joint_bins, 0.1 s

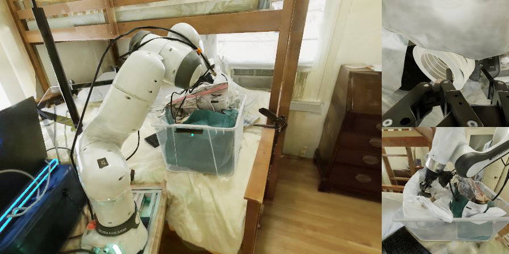R joints 34 38 42 -87 -58 136 43, 734 -349 281, 37 -42 -83, 56 81 -16, 36. Camera -412 -267 659, 89 6 -46, 3 -100 -6

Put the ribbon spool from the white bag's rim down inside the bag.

128 128 128 128 128 128 128 108
